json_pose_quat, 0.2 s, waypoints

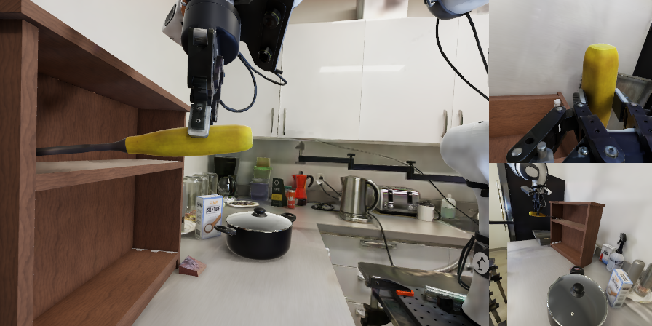R 530 270 374, -5 27 -96, -22 94 27, 34. Camera 424 530 354, 19 -98 -4, -98 -20 5
{"arm": {"position": [0.530, 0.270, 0.374], "rotation": [0.009, 0.115, -0.984, -0.138], "gripper": 0.034}}

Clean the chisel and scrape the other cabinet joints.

{"arm": {"position": [0.537, 0.268, 0.364], "rotation": [0.015, 0.122, -0.983, -0.138], "gripper": 0.000}}
